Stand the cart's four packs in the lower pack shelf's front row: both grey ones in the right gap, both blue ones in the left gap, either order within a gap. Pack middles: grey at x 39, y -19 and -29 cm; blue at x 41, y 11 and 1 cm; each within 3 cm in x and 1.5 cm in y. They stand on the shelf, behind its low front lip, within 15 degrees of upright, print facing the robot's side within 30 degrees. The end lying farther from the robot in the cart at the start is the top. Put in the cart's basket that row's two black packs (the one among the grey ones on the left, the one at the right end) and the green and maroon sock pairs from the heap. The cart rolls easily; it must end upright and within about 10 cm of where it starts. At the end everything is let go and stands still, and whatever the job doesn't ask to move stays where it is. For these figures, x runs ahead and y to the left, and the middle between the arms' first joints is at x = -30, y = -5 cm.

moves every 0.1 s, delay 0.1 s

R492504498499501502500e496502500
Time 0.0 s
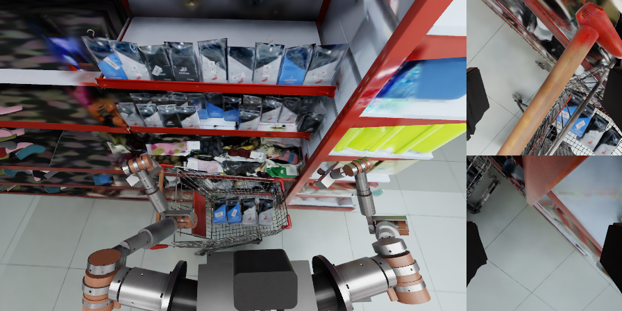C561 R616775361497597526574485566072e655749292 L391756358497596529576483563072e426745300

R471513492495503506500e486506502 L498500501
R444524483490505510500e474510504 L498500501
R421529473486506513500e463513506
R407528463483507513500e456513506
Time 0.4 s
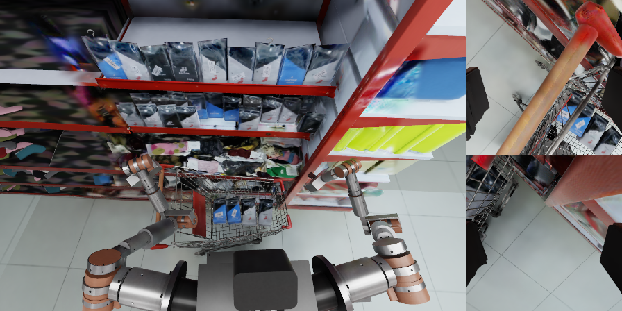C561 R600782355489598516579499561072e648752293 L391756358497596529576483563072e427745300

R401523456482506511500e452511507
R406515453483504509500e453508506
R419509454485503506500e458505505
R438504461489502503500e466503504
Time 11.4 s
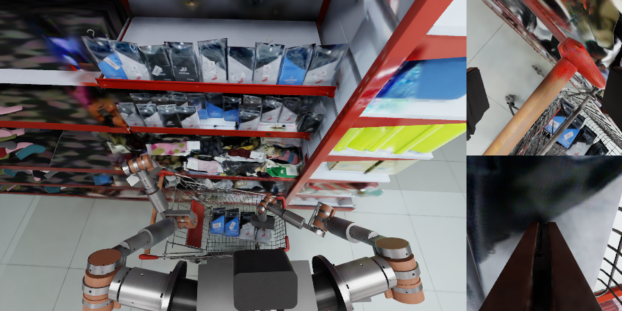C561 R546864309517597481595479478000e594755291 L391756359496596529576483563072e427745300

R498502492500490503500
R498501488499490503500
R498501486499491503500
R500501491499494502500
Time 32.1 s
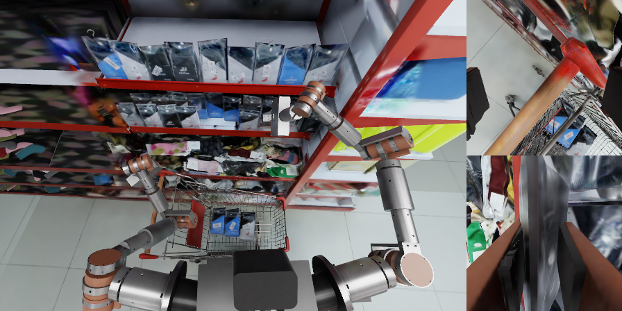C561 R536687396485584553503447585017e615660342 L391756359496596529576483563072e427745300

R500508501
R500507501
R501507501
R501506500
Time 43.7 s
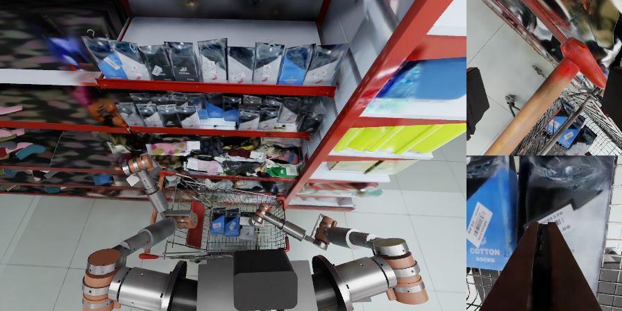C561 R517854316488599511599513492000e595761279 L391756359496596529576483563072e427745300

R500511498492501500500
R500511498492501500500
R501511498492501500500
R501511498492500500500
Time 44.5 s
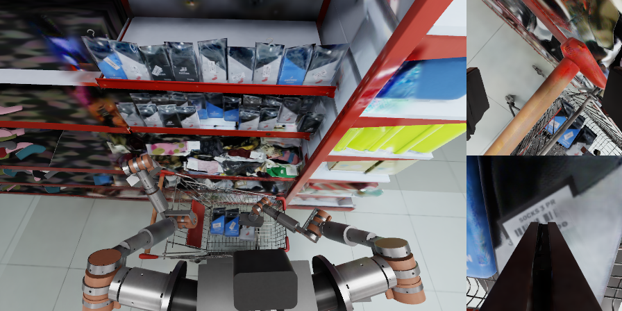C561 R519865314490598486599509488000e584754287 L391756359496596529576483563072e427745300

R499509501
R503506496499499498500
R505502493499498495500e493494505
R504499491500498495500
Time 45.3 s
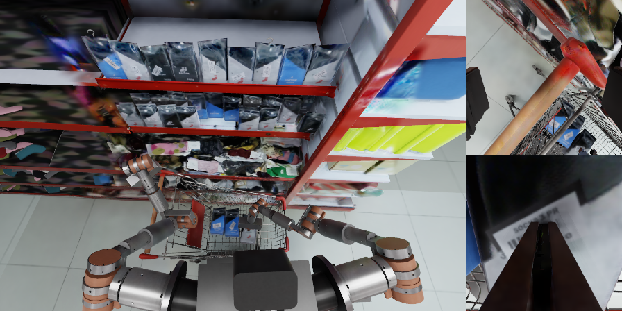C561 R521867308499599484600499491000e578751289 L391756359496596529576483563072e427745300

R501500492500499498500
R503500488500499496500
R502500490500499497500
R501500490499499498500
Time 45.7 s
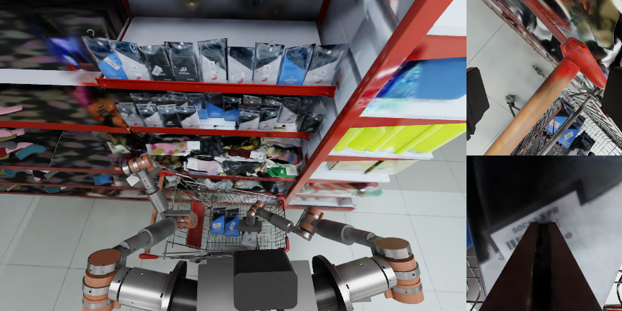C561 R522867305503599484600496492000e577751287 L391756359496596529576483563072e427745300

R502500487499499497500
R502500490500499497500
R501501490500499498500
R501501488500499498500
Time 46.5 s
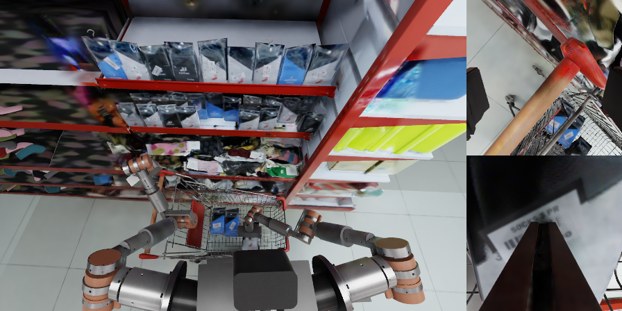C561 R523866296509598483599490494000e576752283 L391756359496596529576483563072e427745300

R501501492
R501500493
R500495497
R499489501
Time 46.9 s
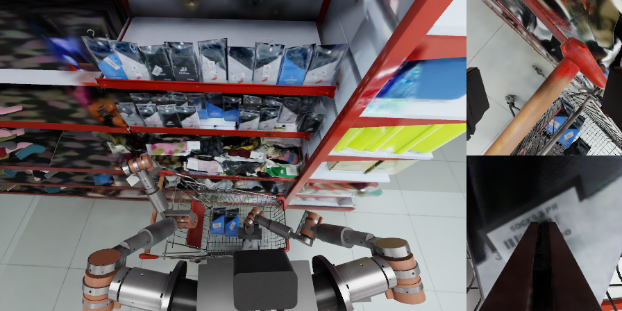C561 R523866294509598484599490495000e578753282 L391756359496596529576483563072e427745300

R500493502
R499492503
R499488503
R499492502
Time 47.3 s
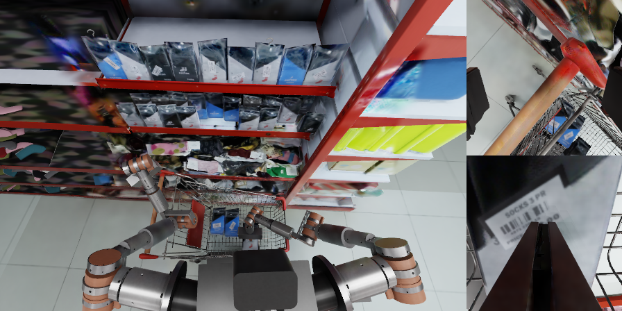C561 R523862294510598483599489494000e580754282 L391756359496596529576483563072e427745300

hold
Re501498505
Re501498505
hold
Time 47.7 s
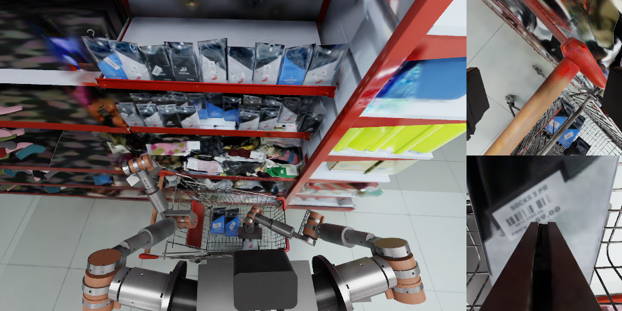C561 R523861294510598483599489494000e581755282 L391756359496596529576483563072e427745300

hold
hold
hold
hold
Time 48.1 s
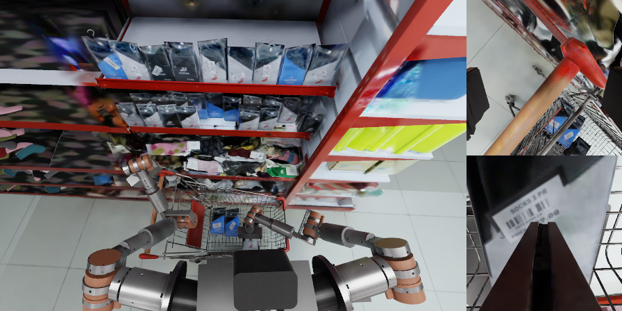C561 R523861294510598483599489495000e581755283 L391756359496596529576483563072e427745300

hold
hold
R498503506502503502500e503502499
R494510523506510508500e513506497
R495515544511517514500e524512494
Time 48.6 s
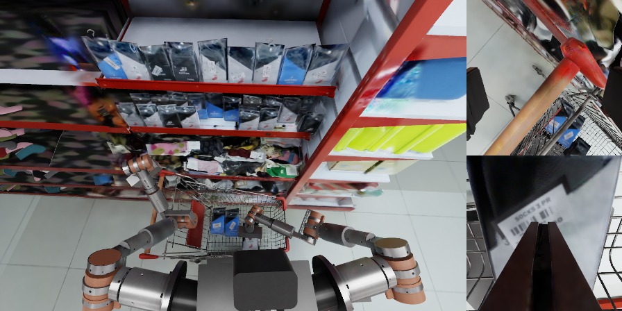C561 R521863299503599487599496487000e584756282 L391756359496596529576483563072e427745300

R503515562515522516500e531514492
R513511569516523515500e532513491
R520505564515519512500e528510492
R518501542510512507500e519506494
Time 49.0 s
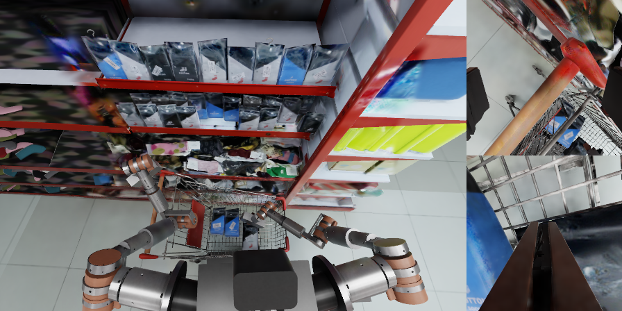C561 R522867327479597512588524460000e594760280 L391756359496596529576483563072e427745300

R509501516503504502500e508502498
R502501502
hold
hold
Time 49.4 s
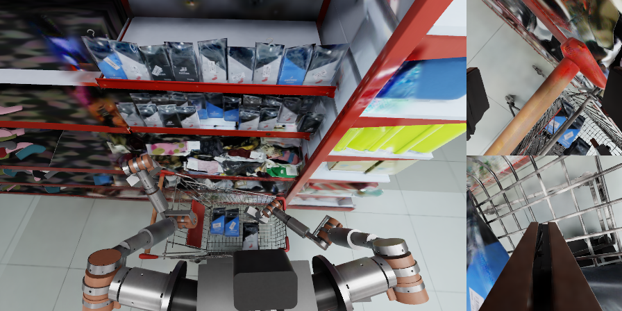C561 R525867331478596516587527458000e598761279 L391756359496596529576483563072e427745300

hold
R500503498500501500500
R499506497
R499507496
R499508496500501500500
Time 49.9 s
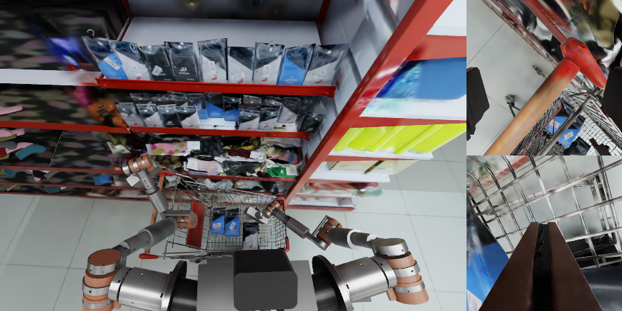C561 R525869330478596516586527457000e597761279 L391756359496596529576483563072e427745300

R500510498
R501511498
R501508499
R500507499
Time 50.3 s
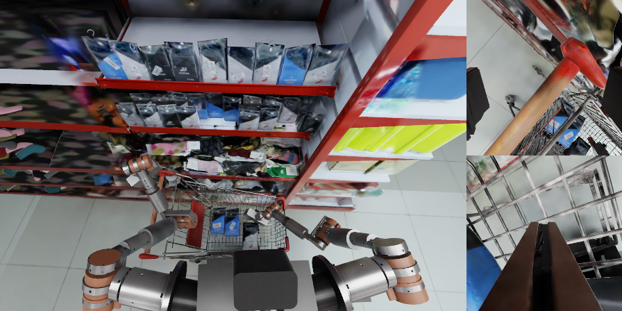C561 R525873329478596516586527456000e595761279 L391756359496596529576483563072e427745300

R500508499
R501507499
R501506498
R500506497
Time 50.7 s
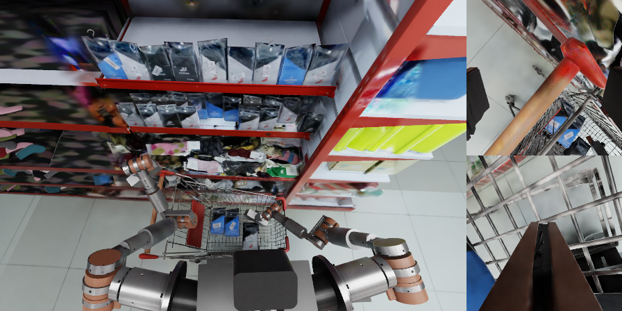C561 R525876328478596516586527456000e593760280 L391756359496596529576483563072e427745300

R500504498
R499502497
R499501496
R500501496
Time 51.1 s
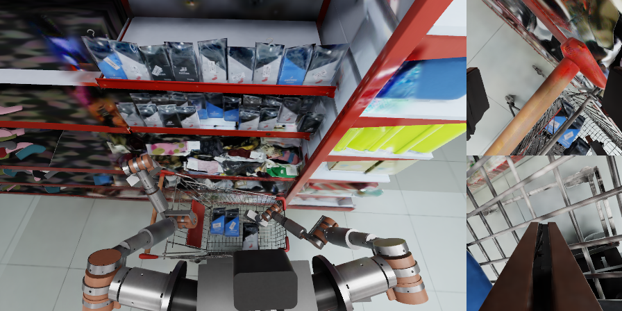C561 R525877328478596516586527456000e592760280 L391756359496596529576483563072e427745300

R500500496
R500500496
R499500496
R500501496
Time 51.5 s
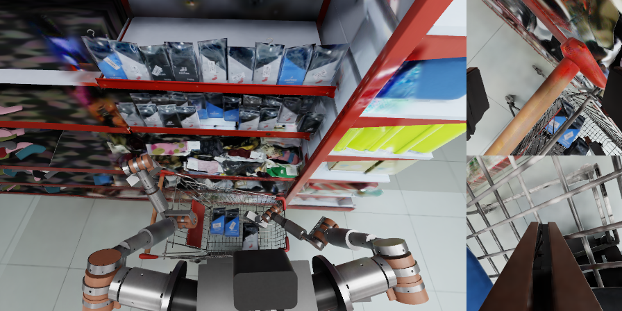C561 R525877326478596516586527456000e593760278 L391756359496596529576483563072e427745300

R500500496
R499500496
R500500498
R500500498e504500503
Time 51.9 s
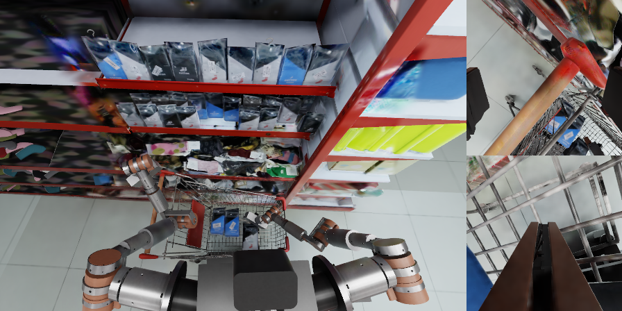C561 R525877325478596516586527456000e593761278 L391756359496596529576483563072e427745300

R500500497
R500500498
R500501498
R499501497
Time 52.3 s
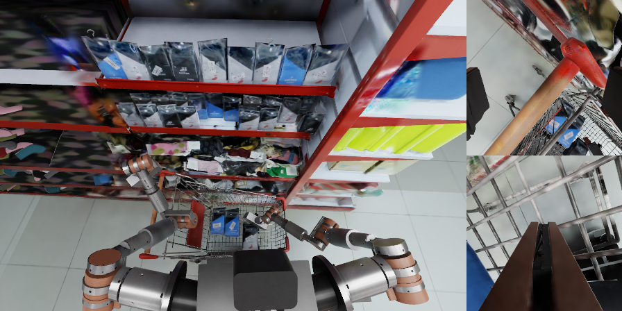C561 R524877324478596516586528456000e594761278 L391756359496596529576483563072e427745300

R499500497
R500500497
R500500497
R500500497
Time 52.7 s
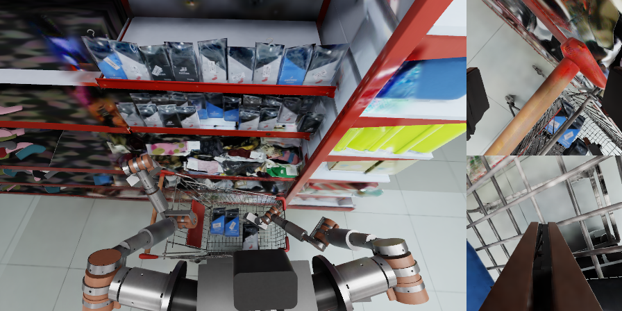C561 R524877324478596517586528456000e594761278 L391756359496596529576483563072e427745300

R500500497
R500501498
hold
hold
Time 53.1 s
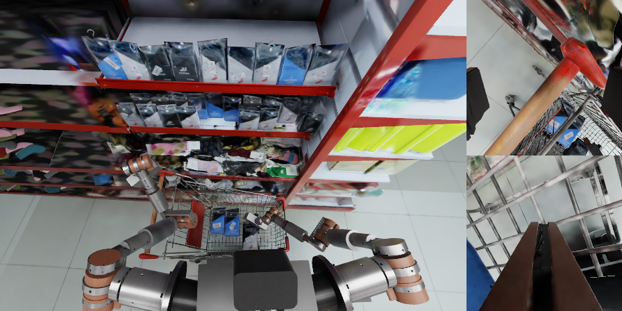C561 R524877324478596517585528456000e595761277 L391756359496596529576483563072e427745300

hold
hold
R501501498
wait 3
R500500497
R500500496
R499496496498500500500
R499491497496500500500
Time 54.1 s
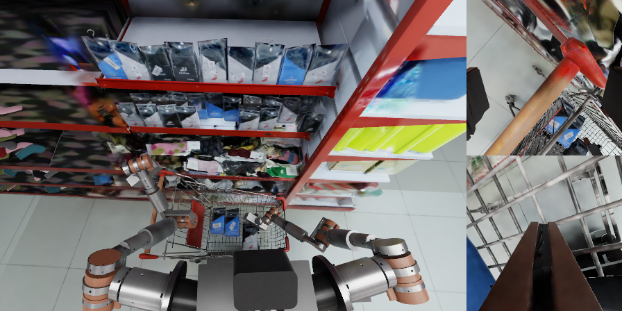C561 R524875324477596517585528456000e595761277 L391756359496596529576483563072e427745300

R499488498493500501500
R498488497491500501500
R497488498491500501514
R496487498491500501507
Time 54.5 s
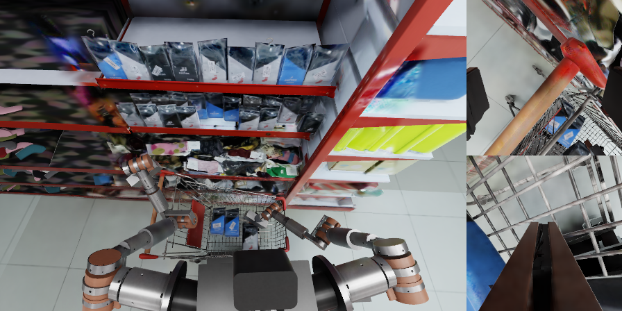C561 R523870323476597506585523453007e596760280 L391756359496596529576483563072e427745300

R496487499491500501506
R495487500491500500505
R496492501495500500500
R495492500495500500511
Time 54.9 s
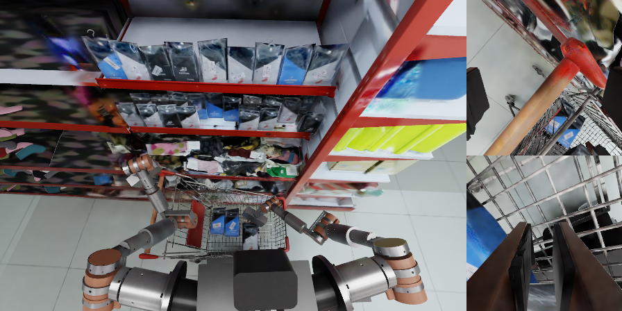C561 R521866322477597494585518451012e593758285 L391756359496596529576483563072e427745300

R495490500492500500511
R496492502495500501500
R495492500495500500513
R494490499493500500513
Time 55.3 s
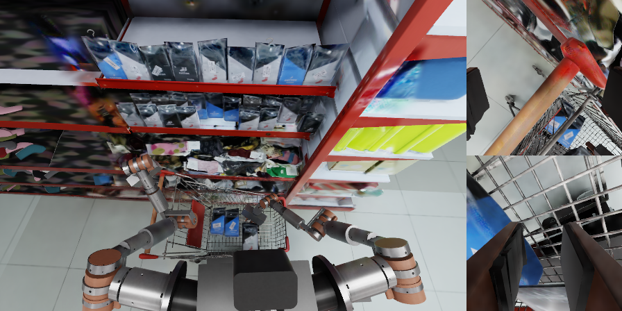C561 R520862323477596486585513450030e590755289 L391756359496596529576483563072e427745300

R494492501496500500500
R495493500495500500512
R494490499492500500512
R495492501495500500500
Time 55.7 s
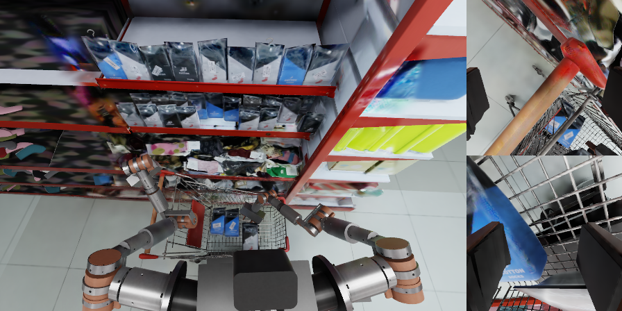C561 R518859322477594476586508449045e585752293 L391756359496596529576483563072e427745300

R495492499496500500512
R493490498495500500512
R491489497495500500514
R491489496496499500511
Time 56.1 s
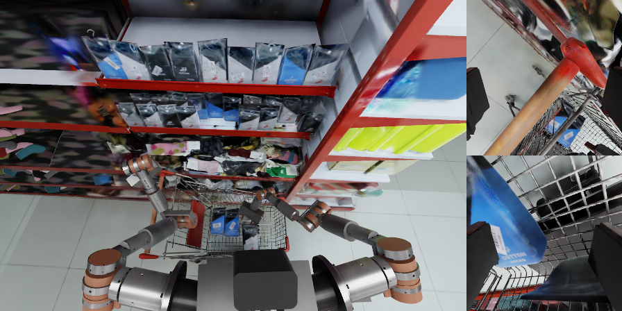C561 R515855320478593470586504449065e581748297 L391756359496596529576483563072e427745300

R493490494497498500508
R494491493497497501505
R497495496e499496505
R498498499
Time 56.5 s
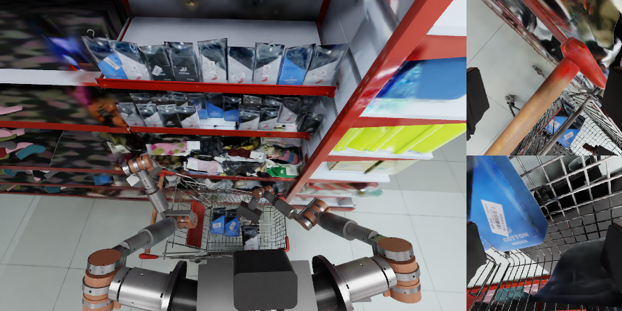C561 R512852317478591465587503451072e579746299 L391756359496596529576483563072e427745300

hold
hold
hold
R499497495499496501500
R496493491499492503500
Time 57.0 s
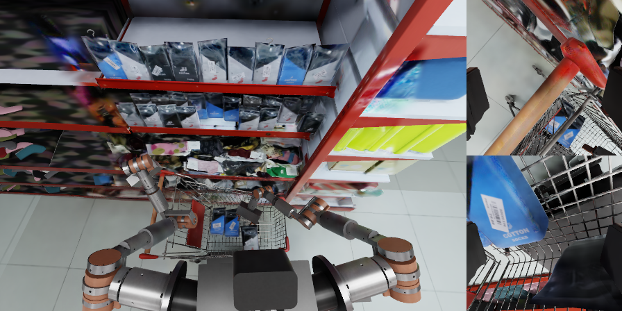C561 R513851317479591464588502453072e579745299 L391756359496596529576483563072e427745300

R497495495500495502500
R497496494500492503500
R495494490501487505500
R496496494501492503500
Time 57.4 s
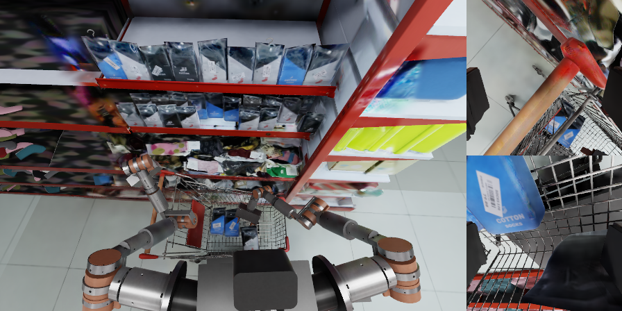C561 R511849314479590461593506464072e579745299 L391756359496596529576483563072e427745300

R498498496501494502500
R498497495501492503500
R497496494501491504500
R497496494501491504500
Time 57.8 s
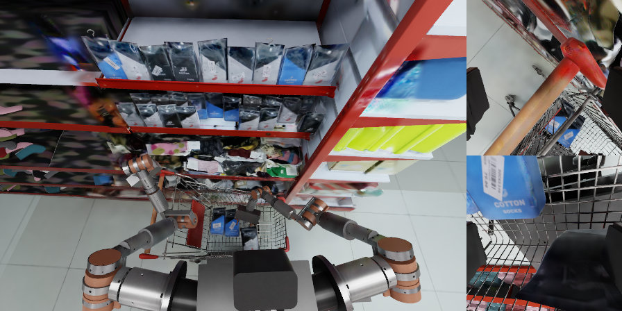C561 R510847311480589460597512477072e579746298 L391756359496596529576483563072e427745300

R497496493501488505500
R497496491501484507500
R497495491501483507500
R498496492502484507500
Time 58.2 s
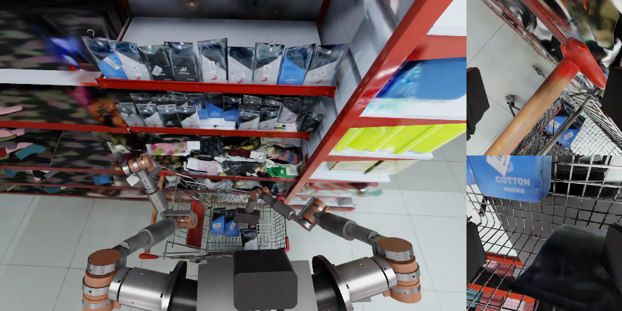C561 R509846308481588457598521499072e578746297 L391756359496596529576483563072e427745300

R497496492502484508500
R499496491501484508500
R500496491501484508500
R500496492502484508500
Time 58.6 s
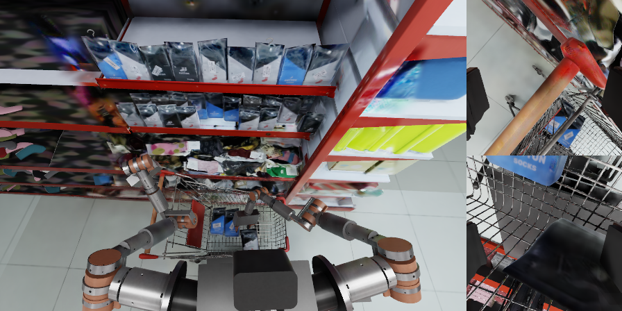C561 R508844305481587454593531521072e578746297 L391756359496596529576483563072e427745300

R500496492502484508500
R501496492501484508500
R502497492501484508500
R502497492502484509500
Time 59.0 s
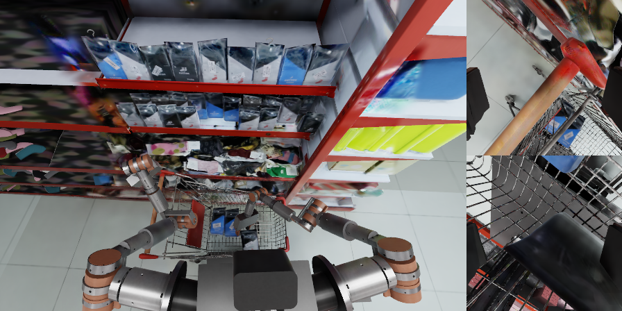C561 R509842301482585450578543545072e580747296 L391756359496596529576483563072e427745300

R502497493502484509500
R503497493502484509500
R504497494502485509500
R504498494502486508500
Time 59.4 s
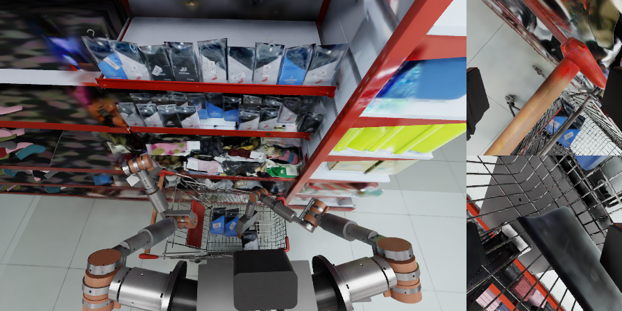C561 R510841298482584448558551563072e582748296 L391756359496596529576483563072e427745300

R505499495502485508500e506500504
R505500496502485509500e506499505
R504500499501491505500
R504501500501492505485
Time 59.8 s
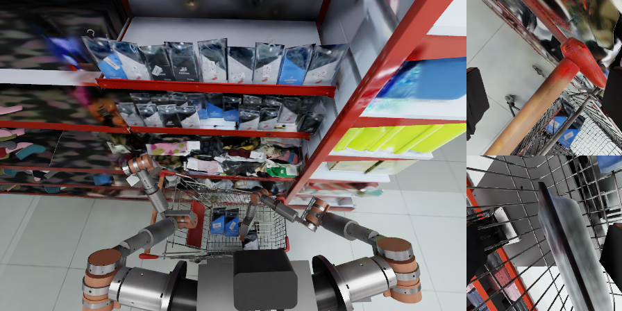C561 R512840296483583447539555573072e584749297 L391756359496596529576483563072e427745300

R505501501501489507485
R504501500501490506494
R503502501501492505484
R502502502501493504485
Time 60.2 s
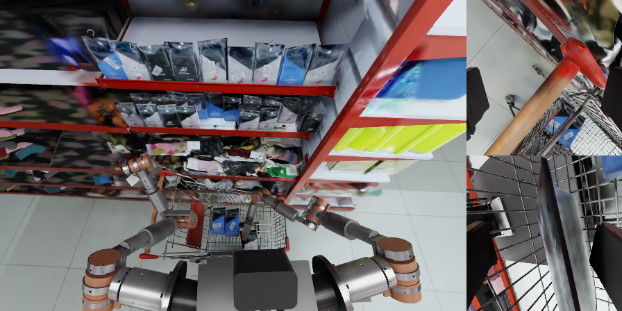C561 R513841296483582445524557578054e584749297 L391756359496596529576483563072e427745300

R502502502501494504494
R502502502501494504500
R502502502500496502486
R501501502500498501486
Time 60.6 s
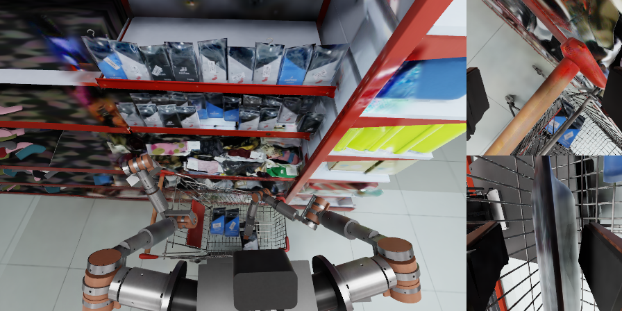C561 R515842297484582445513557581037e584748299 L391756359496596529576483563072e427745300

R500501502500498501494
R501501502500498501500
R500501502501498501500
hold
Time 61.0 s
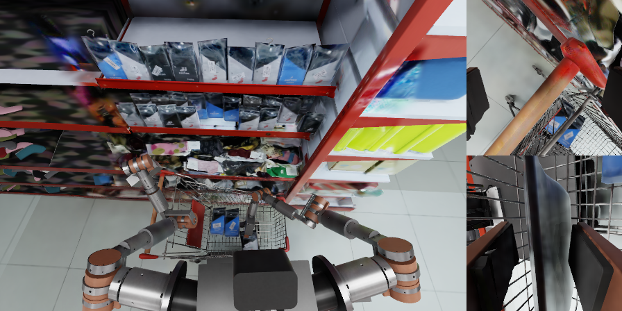C561 R515842298484582444510557581032e582746299 L391756359496596529576483563072e427745300

R500501501500499500487
R501501502500499500487
R500501503500500500495
R500501502
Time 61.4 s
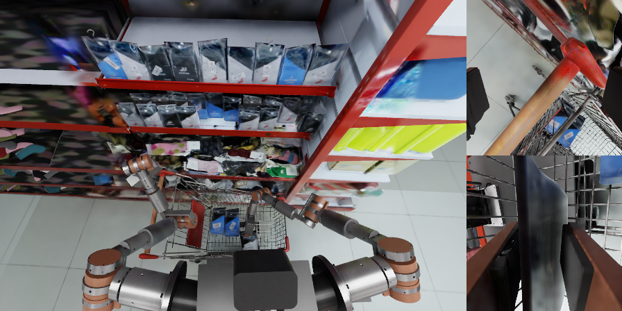C561 R515843298485582444509557582021e581746300 L391756359496596529576483563072e427745300

R500501502
R500501502
hold
R500500500500500500480
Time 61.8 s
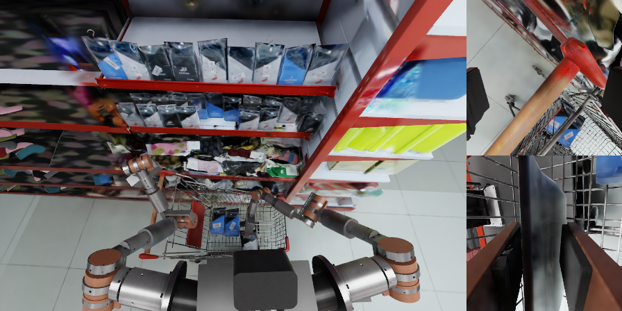C561 R515843299485582444509557582021e581745300 L391756359496596529576483563072e427745300

R500500500500500500480
R500500500500500500486
R500500500500500500486
R500500500500500500486
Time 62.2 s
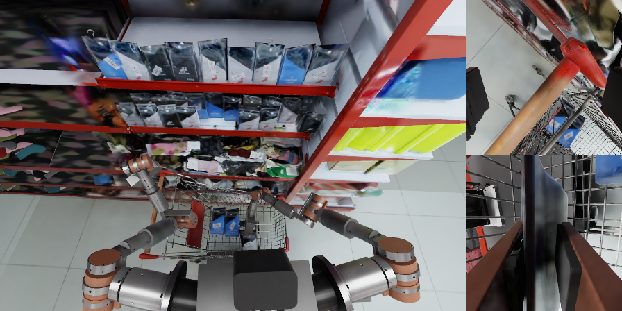C561 R515843299485582445509557582015e580744302 L391756359496596529576483563072e427745300

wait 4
R497492508e499496505
R490469528502500502490e499488515
R481437552504499504490e502477528
R478407568507497504490e500465539
R480383571509495504490e501454544
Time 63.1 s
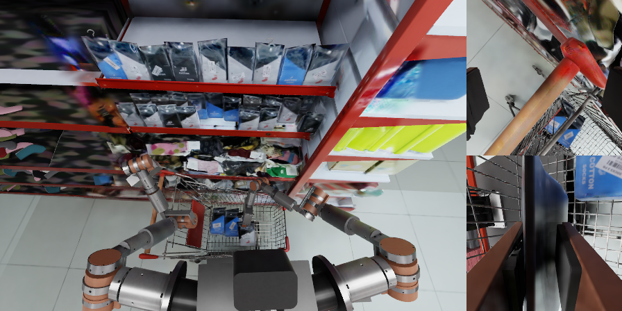C561 R508819317483583447506554584015e580735311 L391756359496596529576483563072e427745300

R487367562510492504490e503445546
R498361548511491502490e505439543
R510366532513489499490e506437537
R519380518514489497490e506438530
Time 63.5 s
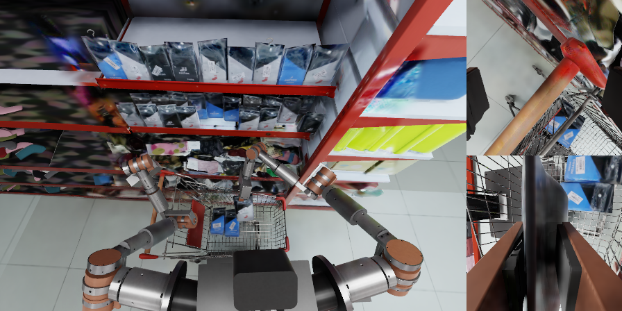C561 R506770335486589456495544590015e581716326 L391756359496596529576483563072e427745300

R522401508513491496490e506445522
R521428502511493495490e504457514
R514458500507496497490e502473508
R506484501503498499490e501489503
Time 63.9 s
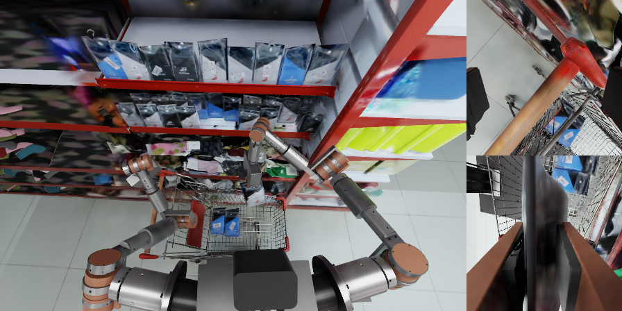C561 R514733338496595470485529595015e582696335 L391756359496596529576483563072e427745300

R501497501
hold
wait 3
R504496509503501500490e506494503
R513483532513503502490e523477511
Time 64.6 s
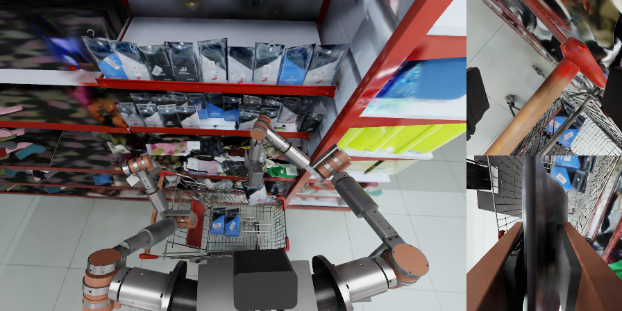C561 R515730339497596473485527595015e587690337 L391756359496596529576483563072e427745300

R527464558525505504490e546456518
R543444574532506505490e565437517
R556430575535507505490e579425508
R565422565534507505490e586421494
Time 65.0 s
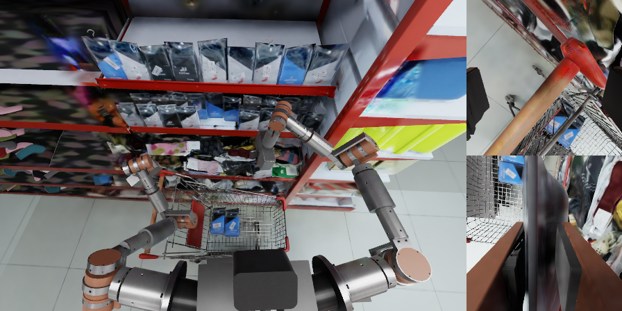C561 R530710367487598515492484598015e608670340 L391756359496596529576483563072e427745300

R569424548530506504490e585427480
R565434531525506504490e577441471
R552451516518504504490e561459470
R533471507510502503490e538477479
